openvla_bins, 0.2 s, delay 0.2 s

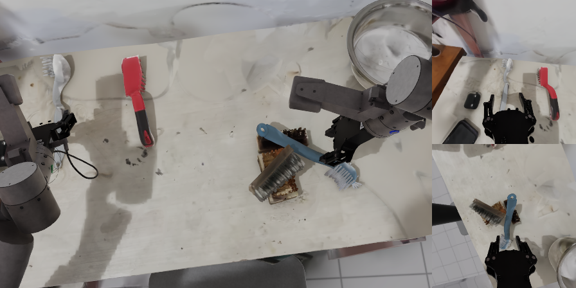R 206 3 778, -25 29 92, 27 -90 35, 45. L -322 -42 815, -20 -47 86, 95 -29 6, 69. Camera 850, -3 -31 -95

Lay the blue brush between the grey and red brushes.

125 132 140 127 128 128 166 128 128 128 128 128 128 255
